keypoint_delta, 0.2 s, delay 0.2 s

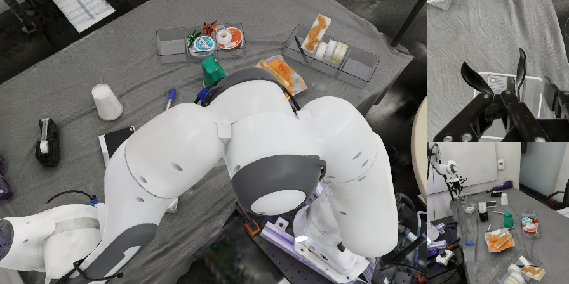R -282 921 139, 23 97 7, 26 1 -97, 33. Camera 1055, -1 89 45, 100 1 0

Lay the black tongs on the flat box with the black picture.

R509517502495500507492502497
